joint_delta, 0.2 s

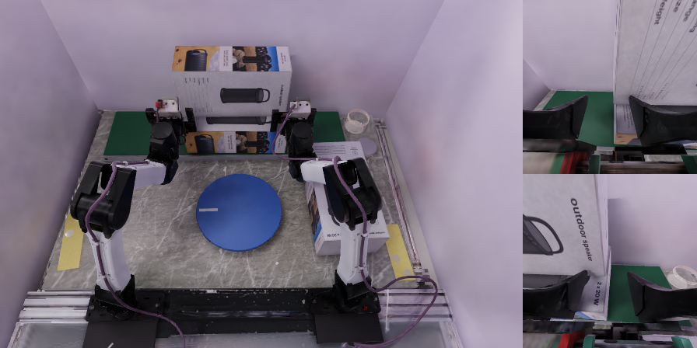R joints 18 117 66 55 15 -1, 566 -173 188, 100 4 7, 4 -100 0, 85. L joints -16 114 64 54 -18 1, 559 199 197, 100 3 7, 3 -100 0, 85. Camera -184 -18 956, 55 -6 -83, -4 -100 5

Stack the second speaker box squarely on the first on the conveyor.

R494532559457510496501 L513548571463523501501
